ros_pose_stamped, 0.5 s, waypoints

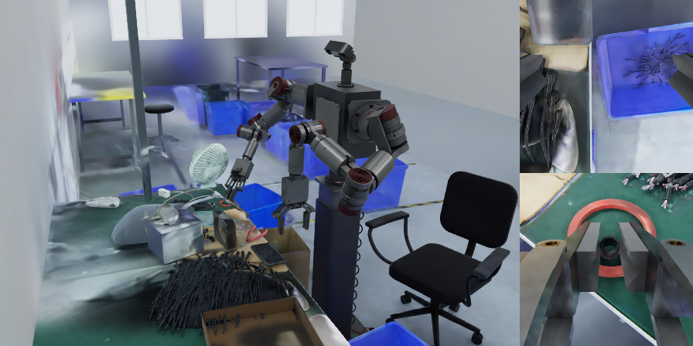R 407 -198 19, 56 45 -69, 62 -79 -2, 13. L 349 394 124, 0 -2 -100, -100 -4 0, 82. Camera 938 1675 853, -32 -88 -34, -94 34 0
right_pose: {position: {x: 0.4075, y: -0.1976, z: 0.0187}, orientation: {x: -0.870, y: -0.297, z: -0.370, w: 0.135}}
right_gripper: {position: 0.0133}
left_pose: {position: {x: 0.3488, y: 0.3938, z: 0.1240}, orientation: {x: 0.721, y: -0.693, z: 0.008, w: 0.005}}
left_gripper: {position: 0.0818}

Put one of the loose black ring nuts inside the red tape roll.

right_pose: {position: {x: 0.4072, y: -0.1980, z: 0.0159}, orientation: {x: -0.869, y: -0.299, z: -0.371, w: 0.132}}
right_gripper: {position: 0.0260}
left_pose: {position: {x: 0.3487, y: 0.3935, z: 0.1240}, orientation: {x: 0.718, y: -0.696, z: 0.009, w: 0.001}}
left_gripper: {position: 0.0825}
